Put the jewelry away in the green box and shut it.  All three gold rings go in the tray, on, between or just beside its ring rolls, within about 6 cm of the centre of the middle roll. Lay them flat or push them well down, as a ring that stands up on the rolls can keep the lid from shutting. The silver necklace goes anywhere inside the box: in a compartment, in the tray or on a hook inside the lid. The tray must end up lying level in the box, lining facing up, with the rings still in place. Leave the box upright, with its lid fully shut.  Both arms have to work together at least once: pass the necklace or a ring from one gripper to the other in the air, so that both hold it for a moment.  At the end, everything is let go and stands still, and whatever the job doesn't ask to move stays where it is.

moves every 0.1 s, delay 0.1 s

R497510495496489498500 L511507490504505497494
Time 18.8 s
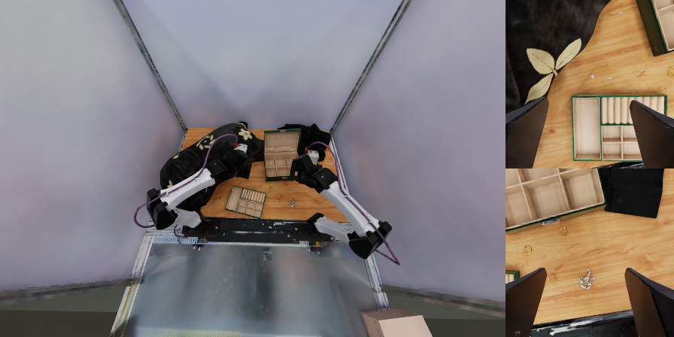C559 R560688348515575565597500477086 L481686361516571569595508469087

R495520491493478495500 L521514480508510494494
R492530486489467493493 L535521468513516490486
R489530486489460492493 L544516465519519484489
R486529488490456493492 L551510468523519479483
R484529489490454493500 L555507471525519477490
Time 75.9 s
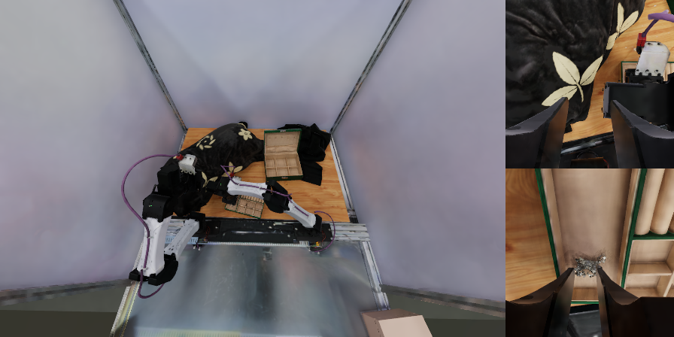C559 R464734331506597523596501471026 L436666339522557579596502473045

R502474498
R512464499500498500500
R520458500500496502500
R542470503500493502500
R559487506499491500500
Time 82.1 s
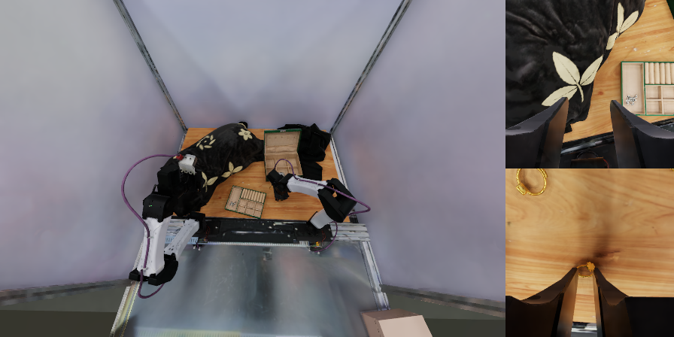C559 R535737335498598520600500509019 L436666339521557579596502473045

R481460503499499500490
R462450510500497502490
R442459515501495502490
R437476514499495500490
R438490511497496497490
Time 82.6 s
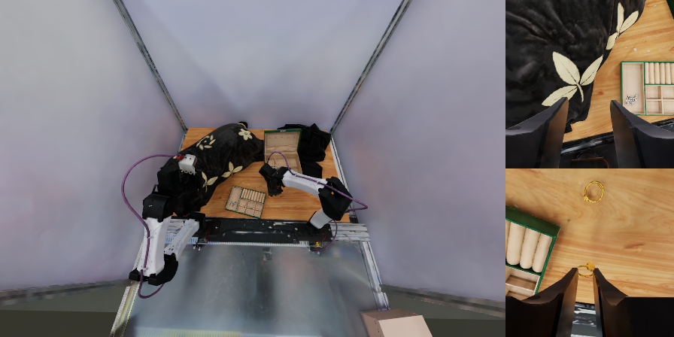C559 R522725339495597522599502514019 L436666339521557579596502473045

R437492512498496497490
R435487515500496499490
R434485516500496500490
R453498511
R472512506499498498490
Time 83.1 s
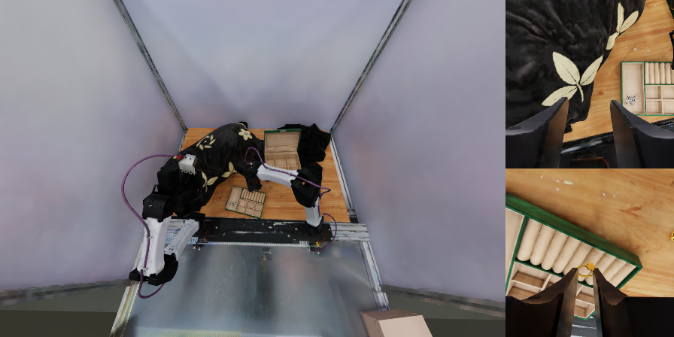C559 R492725347493598521598502522019 L436666339521557579596502473045

R493517500
R498513501
R497503502
R497499502
R499499501
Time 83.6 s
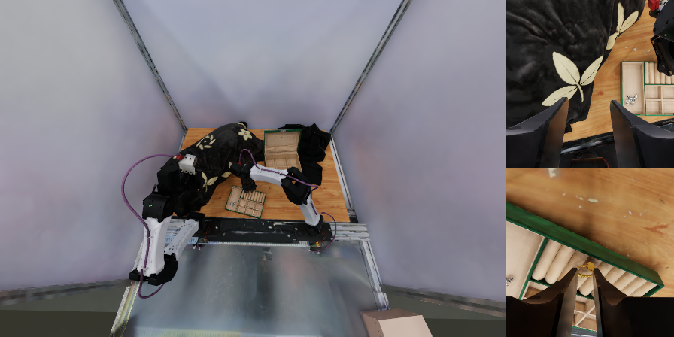C559 R491730346496598518597499523019 L436666339521557579596502473045

hold
hold
hold
hold
R500499500500500500514
R500499500500500501514
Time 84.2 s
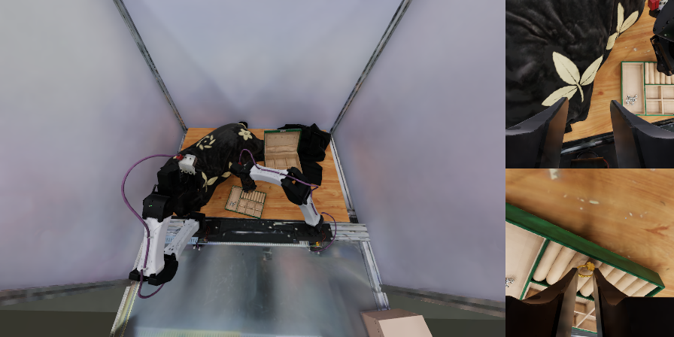C559 R491730347496598519597499523019 L436666339521557579596502473045

R500499500500500500512
hold
R499497501
R499497501
R499497501
R500486501
R502474501
R519473506503502502500
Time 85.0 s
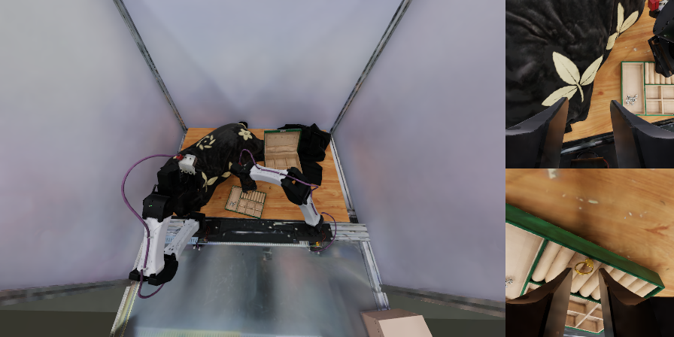C559 R491730346497598518597499523031 L436666339521557579596502473045

R537475511506504503500
R554483515509506503500
R561489521511507504500
R558495526513506505500
R555501525513505505500
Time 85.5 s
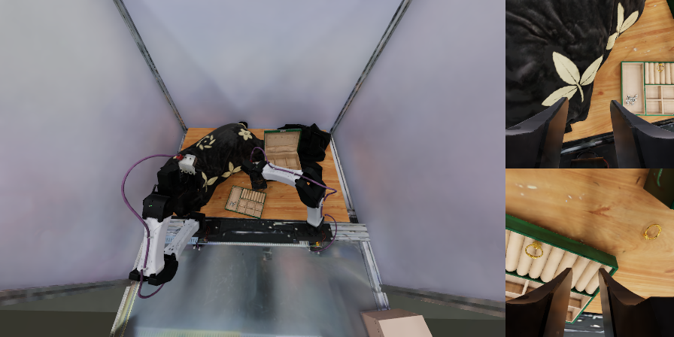C559 R510726348499597524599498514031 L436666339521557579596502473045

R545501524513503505500
R537499523512502505500
R519496519510500504500
R507495514507499503500
R499496510505498503500
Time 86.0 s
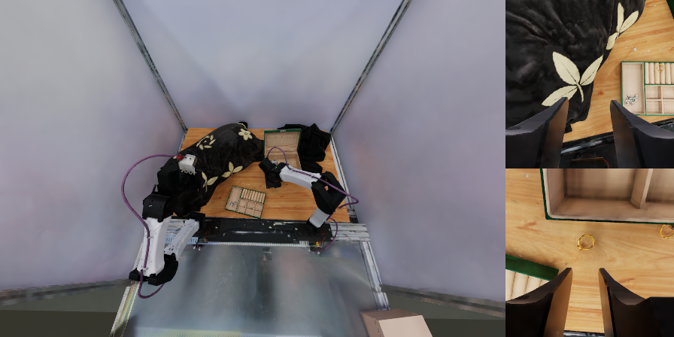C559 R525727352498595532600499508031 L436666339521557579596502473045

R499497507504498502500
R499497505503498502500
R500497503503498501500
R500497503
R500497502
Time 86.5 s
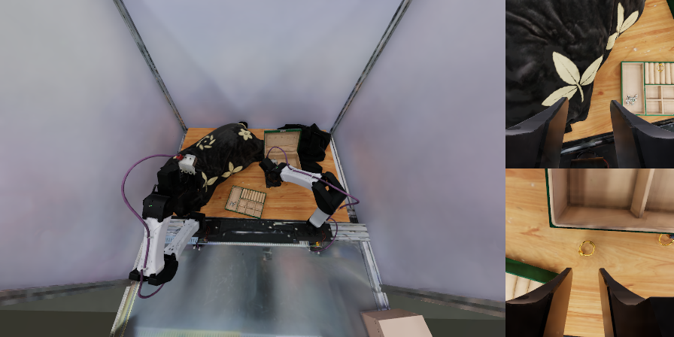C559 R525727354496594535600501510031 L436666339521557579596502473045

R500498502
hold
hold
hold
R501508501
R501513503
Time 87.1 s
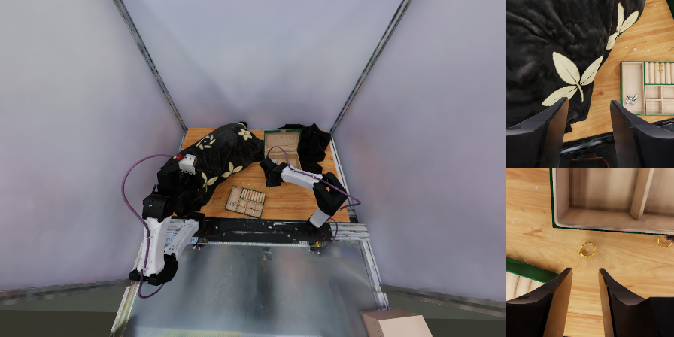C559 R525727354495593536599501510031 L436666339521557579596502473045

R501517503
R501517504
R500518504
R500518503
R500518503
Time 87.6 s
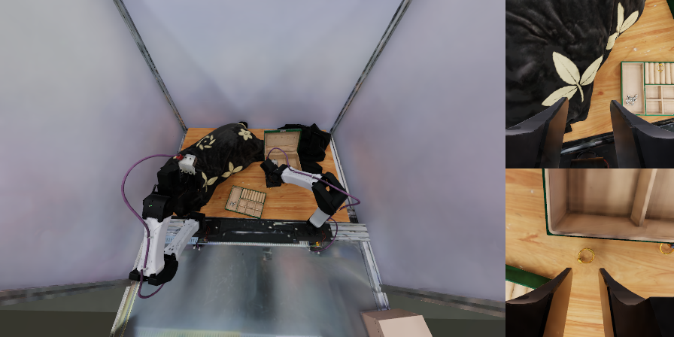C559 R525730355495592538599502510031 L436666339521557579596502473045

R501518502
R501518501
R501516500
R500513500
R500510500
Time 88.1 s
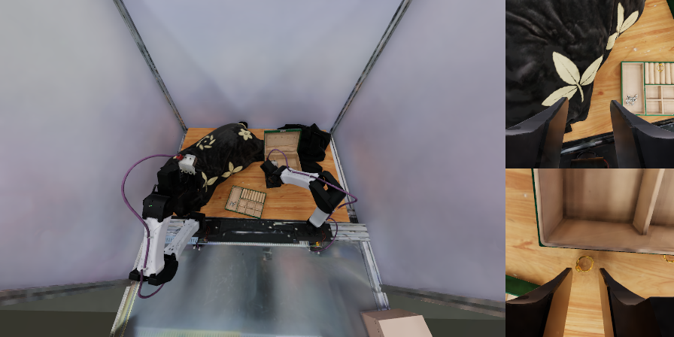C559 R525733356495592538599502510031 L436666339521557579596502473045

R500509500
R501509499498501498500
R501509499497501498500
R501508499
R500504500
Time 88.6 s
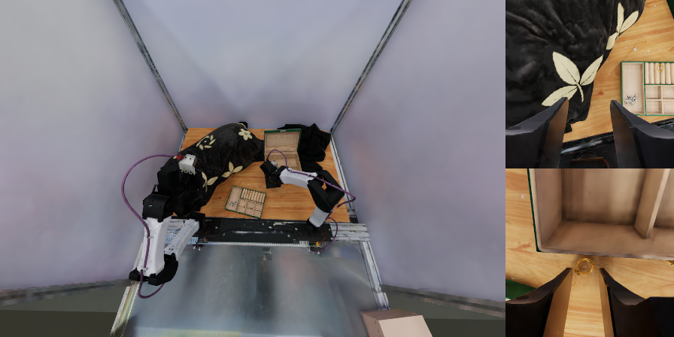C559 R525735356496593537599501510031 L436666339521557579596502473045

hold
R499498501
R498497501
R498497501
R498497501
R498497501
R498498501
R499498501
R499498500
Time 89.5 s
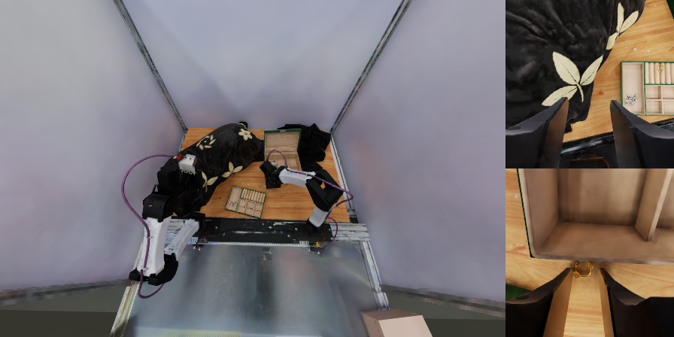C559 R525736356496593536600500510031 L436666339521557579596502473045

hold
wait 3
R500502500
R500505500
R500506500501500500496
R499507500
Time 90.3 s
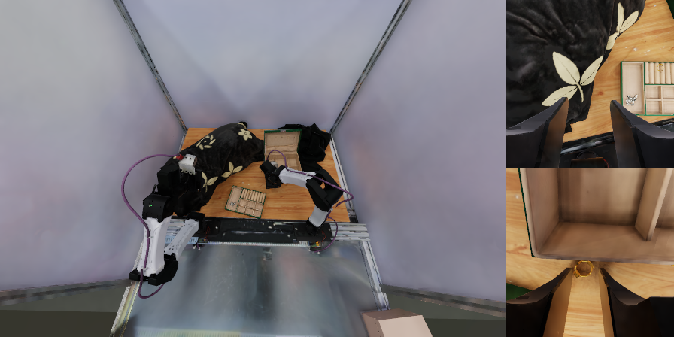C559 R525736356497593536600500509031 L436666339521557579596502473045

R500508500501500500479
R500508500500500500482
R501508499500500500488
R501508499
R501495498
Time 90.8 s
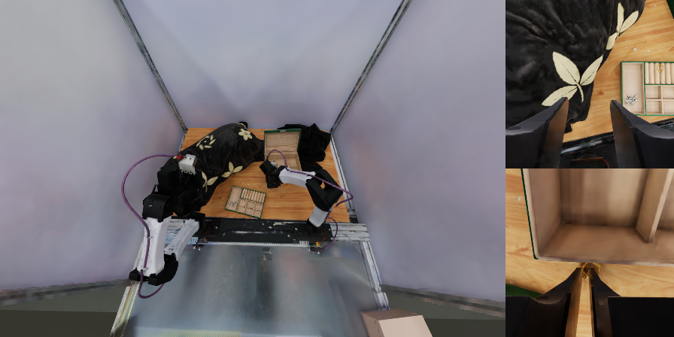C559 R525736356496593536600501509010 L436666339521557579596502473045

R501482497
R491468490500498500500
R480454485501496500500
R463457477502494501500
R453468468501491500500
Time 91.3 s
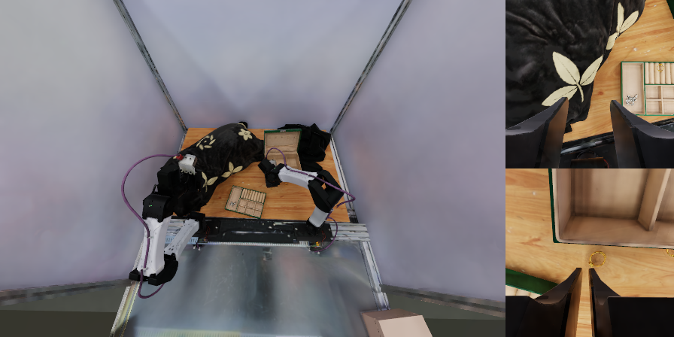C559 R519727354494593537599502512010 L436666339521557579596502473045

R454486464499492498500
R458497466499493496500
R474514477499497496500
R488525487499500496500
R499524496500502497500
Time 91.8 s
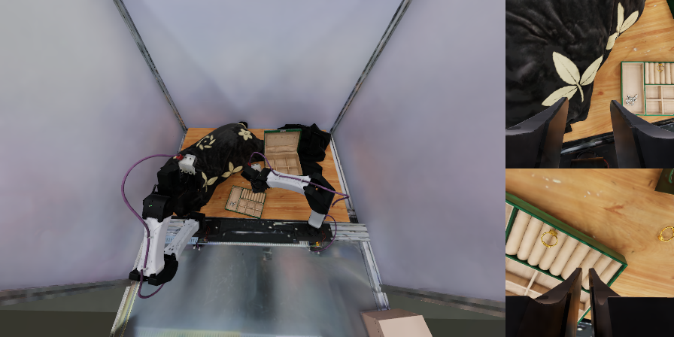C559 R501724342490593535597502524010 L436666339521557579596502473045

R503521501
R504517500
R504512499
R504509500
R505509499
